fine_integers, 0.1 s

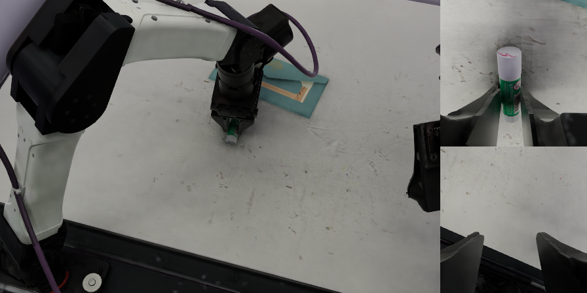R 199 -216 193, 52 25 -82, 44 -90 0, 56. L 337 81 16, 24 1 -97, 7 -100 1, 19. Camera -120 -10 702, 50 13 -86, 26 -97 0
19876,-21594,19343,-27967,-6462,-8923,5608,33657,8118,1584,-31146,-1046,-3772,1872

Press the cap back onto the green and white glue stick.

19868,-21597,19339,-27964,-6462,-8930,5662,33779,8235,1593,-31122,-1053,-3797,0
